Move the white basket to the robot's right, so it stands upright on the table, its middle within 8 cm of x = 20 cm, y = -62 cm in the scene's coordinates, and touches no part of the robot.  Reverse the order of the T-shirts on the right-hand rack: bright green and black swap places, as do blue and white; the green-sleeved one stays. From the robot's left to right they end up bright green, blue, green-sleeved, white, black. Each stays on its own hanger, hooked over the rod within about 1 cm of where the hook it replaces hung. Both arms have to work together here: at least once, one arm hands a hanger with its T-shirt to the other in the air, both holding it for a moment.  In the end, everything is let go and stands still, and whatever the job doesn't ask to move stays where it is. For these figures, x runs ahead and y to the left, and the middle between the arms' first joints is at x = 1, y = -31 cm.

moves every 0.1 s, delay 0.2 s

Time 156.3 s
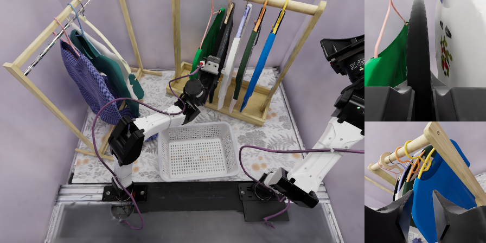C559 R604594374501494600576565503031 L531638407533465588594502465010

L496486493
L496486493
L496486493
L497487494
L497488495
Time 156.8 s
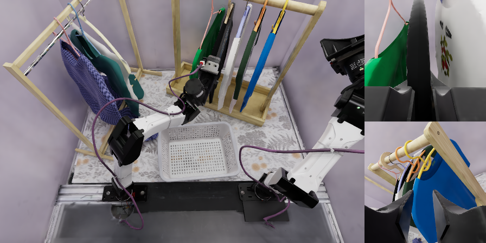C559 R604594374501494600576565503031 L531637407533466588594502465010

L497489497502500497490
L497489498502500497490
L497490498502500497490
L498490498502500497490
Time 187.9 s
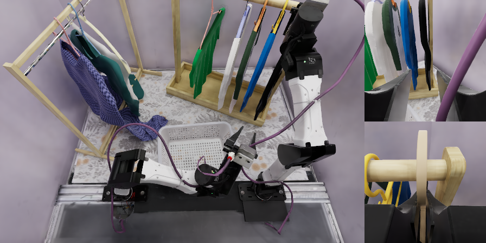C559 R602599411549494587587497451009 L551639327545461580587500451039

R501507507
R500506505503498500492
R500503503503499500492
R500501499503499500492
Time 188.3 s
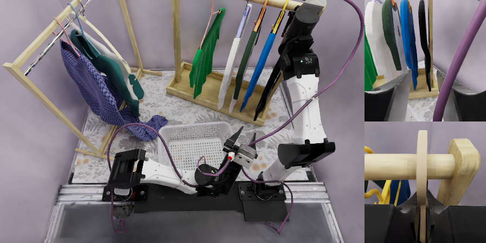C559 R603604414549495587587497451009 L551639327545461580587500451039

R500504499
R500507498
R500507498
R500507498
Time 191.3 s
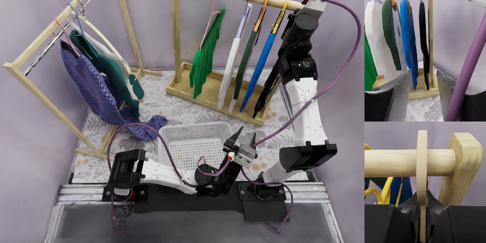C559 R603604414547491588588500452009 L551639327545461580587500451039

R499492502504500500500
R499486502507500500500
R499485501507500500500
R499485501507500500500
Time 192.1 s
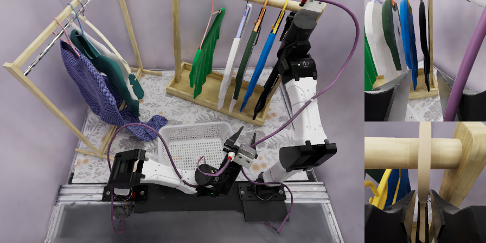C559 R603606414548495588588498452024 L551639327545461580587500451039

R487497474 L501501503
R482494464 L501501506
R481488456 L502502510
R483486453 L503503512
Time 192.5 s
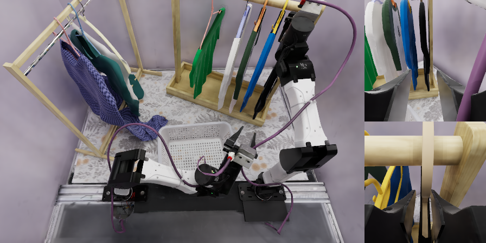C559 R601607412548494588588498452024 L551639328545461580587500451039

R484487453499501500506 L503504513499500499500
R484490455497501499506 L504504513
R488497464494501499500 L504504509
R495498467495497502500 L505505512
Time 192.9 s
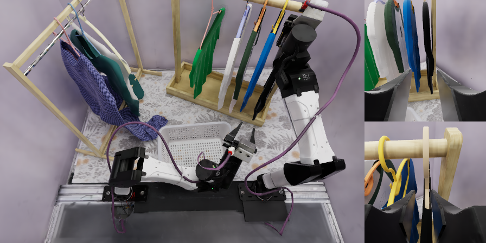C559 R593599398547489588588504453029 L551639333544461581588501453039

R503496467496494507500 L506506515499500499500
R509494468499490511500 L507506521
R511492469501487515500 L508507524
R511494473502485516500 L508505525498500498500
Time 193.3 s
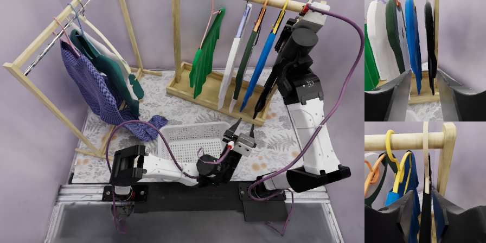C559 R592598391545492589590507456029 L552640338543461582589501454039

R505498478501483517500 L508501525498500497500
R499502483501481517500 L508499524498500496500
R496503484500479518500 L508496524499500496500
R495502484501479518500 L507495524499500495500
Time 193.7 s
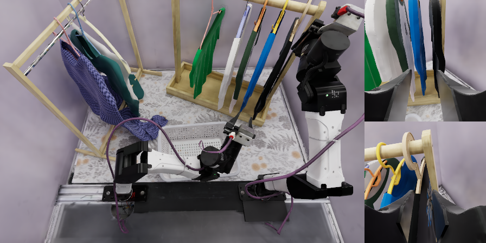C559 R599595385540493591590521462029 L553644346542462583590502456039

R494499482501479518500 L507495524499500495500
R491497481502479517500 L507495522499500495500
R489496480503479517500 L507495520499500495500
R485497484502482513500 L505493512499501495500
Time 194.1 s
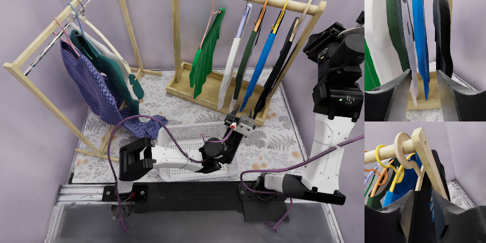C559 R604596382529496596589538475029 L554645355540463584591502458039

R485497484502482513500 L504493510499501495500
R486498486501482512500 L504492509499501495500
R490500488501485511500 L503491508499501495500
R491500488501487510500 L503492508499500495505
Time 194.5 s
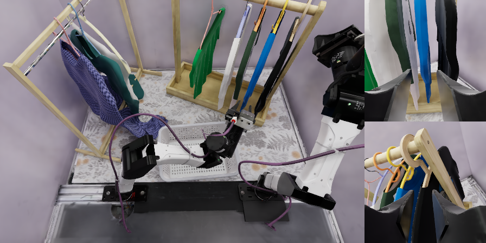C559 R605595379518495598586550487029 L555646360540463584591502458039

R488499490501486509500 L503492507499500495505
R490498489502487509500 L503492506500500495500
R493499490501490508500 L503492505500500495500
R492499491501489508500 L502492506500500495500
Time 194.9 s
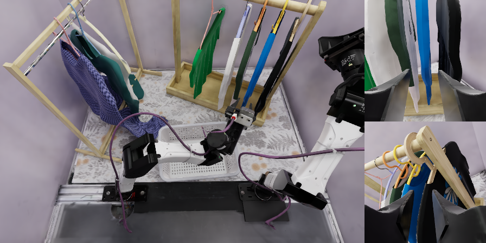C559 R606594376511495599582558494029 L556647362539463584591502458044

R492499491501489508500 L501490506499500495500
R494500493501491506500 L500489505499500495500
R493502496500493504500 L500489503499500495500
R491502497500495502500 L500489501500500495500
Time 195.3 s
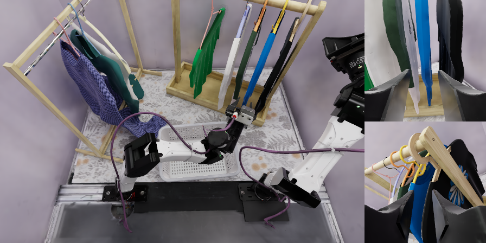C559 R607593375506493600578563500029 L556647364539463584591502459044

R492502497500496501500 L501489499500501494500
R494503497499497501500 L500489499500501494500
R494503497499497501500 L500489499500500494500
R495502497 L500490500500500495500
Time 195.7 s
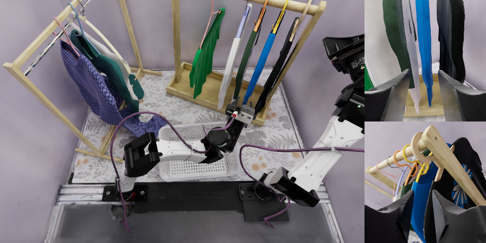C559 R605593375503493600577564503029 L556647364539463584591502458044

R497502497 L499492500500500496500
R499502498 L499496500
R501503500
R502503501
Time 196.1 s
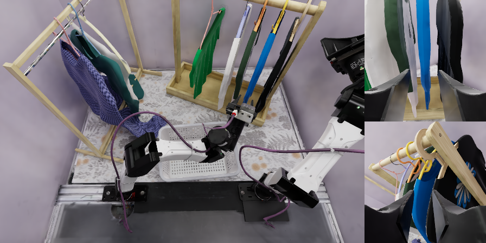C559 R603593374500492600577564505029 L557645364539462584591499458044

R503503501
R502503501
R502503501
R501503501
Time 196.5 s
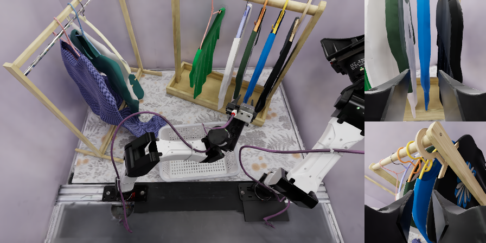C559 R604593374500493600577564505029 L557645364538461584591498458044

R501502501
R501502501
hold
hold
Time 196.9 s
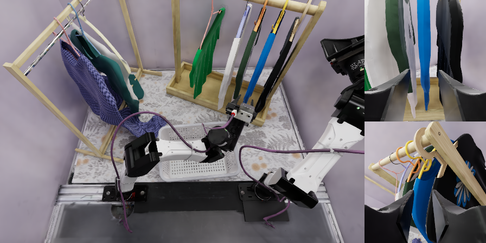C559 R604594374500493600576565504029 L557645364538461584591498458044

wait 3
L504497506
L509493512500501499500
L513489521
L516490527
L519492529500502503500
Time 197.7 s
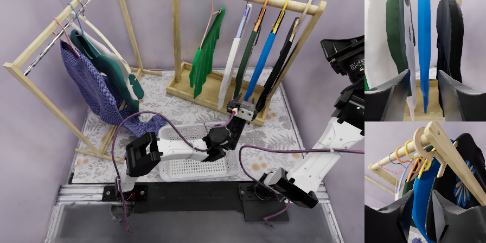C559 R604594374500494600576565504029 L558642367536460584591495459044

L522493528500504505500
L524495527500504506495
L523496526499504506495
L520499520499504506500
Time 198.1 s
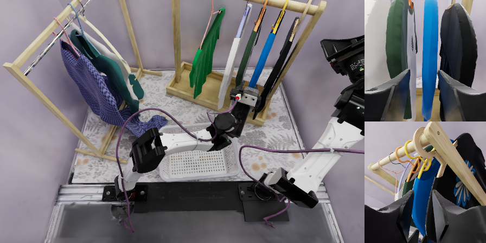C559 R604594374500494600576565504029 L561636377533459585592493461043

L517502517499504506500
L516503513499504506500
L514502510500503505500
L513502509500503505494
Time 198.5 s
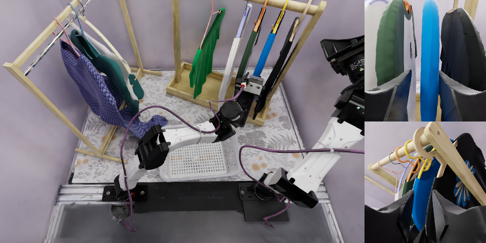C559 R604594374500494600576565504029 L564634383534460585592494461040

L511502508500503504494
L511502508500503504500
L509502506500503504500
L508502506500503504500
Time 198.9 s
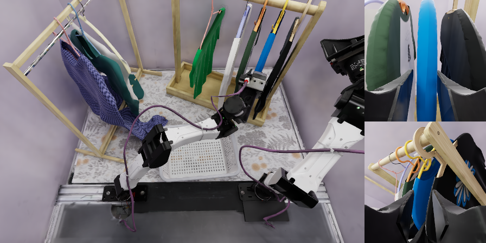C559 R604594374500494600576565504029 L567633387535460585592495460034

L508502506499503504500
L508501507500502503500
L508501506500502503500
L507504504500502503500
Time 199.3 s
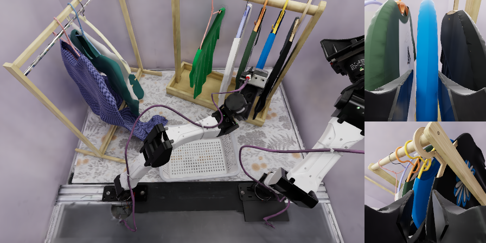C559 R604594374500494600576565504029 L568632389535461585592495461034

L507506502500503504500
L506505501500503503500
L505503500500503503500
L505503500500503503500
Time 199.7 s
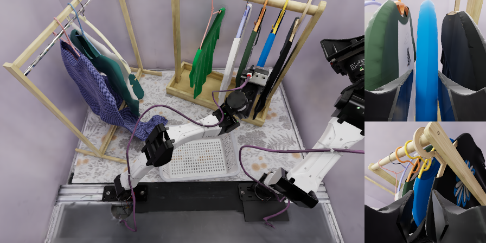C559 R604594374500494600576565504029 L568632390535461585592496461034

L504503500500502502500
L502502500500501501465
L501500500500501500465
L500500500500500500478
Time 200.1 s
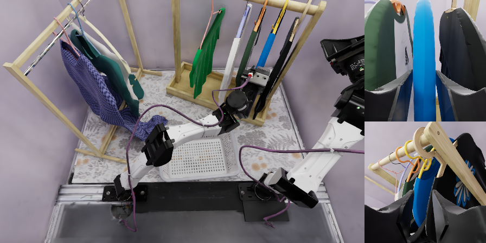C559 R604594374500494600576565504029 L570633390537462585591498459021

L500500500500500500487
L499500500500500500487
L499500500500500500487
hold
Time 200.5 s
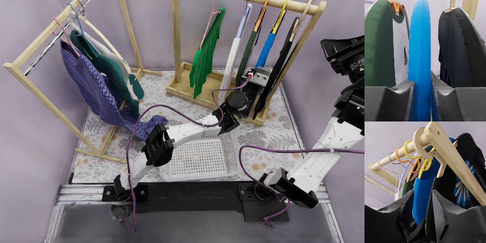C559 R604594374500494600576565504029 L570633390538462584591498458013

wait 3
L498496499
L497491497500500501490
L496487496
L495483495500500502490
L495483495
L495484495
L495484495
L495485495
L495485495
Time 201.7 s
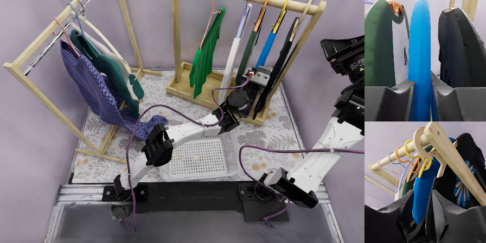C559 R604594374500494600576565504029 L570633390538463585591499458013

L494485494
L494486495
L495487495
L496488496
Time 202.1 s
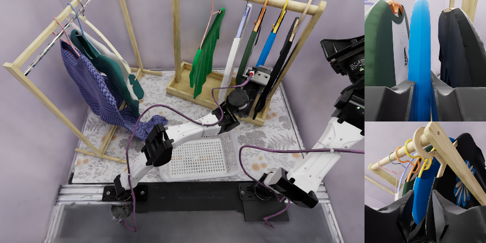C559 R604594374500494600576565504029 L570632390539464585591500458013

L497489496
L497490496502500497490
L497490497502500497490
L498490497502500497490
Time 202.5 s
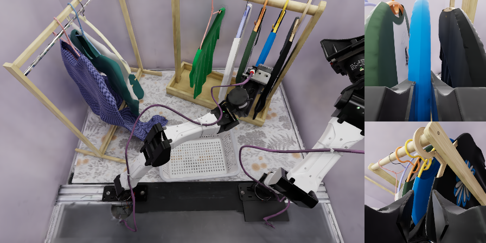C559 R604594374500494600576565504029 L569632389540465585591501458013

L498490497502500497490
L498491497502500497490
L498491497501500497490
L497491498501500496490
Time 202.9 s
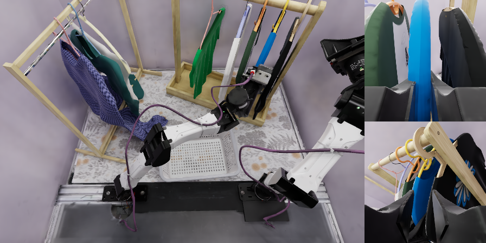C559 R604594374500494600576565504029 L569632389540465585591502458013

L497491499501500496490
L496492500501500497490
L497493500501500497490
L497495500
